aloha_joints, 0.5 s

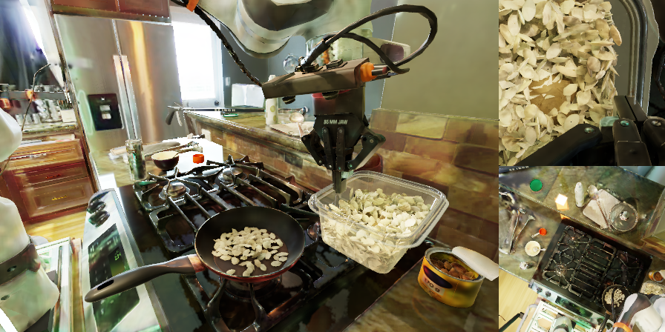R joints -19 6 -10 -113 -6 125 -35, 514 -316 205, 3 -14 -99, -14 98 -15, 3. Camera 197 -540 373, 50 79 -35, 84 -54 -1
[-0.336, 0.108, -0.183, -1.979, -0.112, 2.179, -0.605, 0.03]

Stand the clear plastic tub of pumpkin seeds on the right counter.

[-0.407, 0.254, -0.223, -1.840, -0.048, 2.172, -0.675, 0.00]
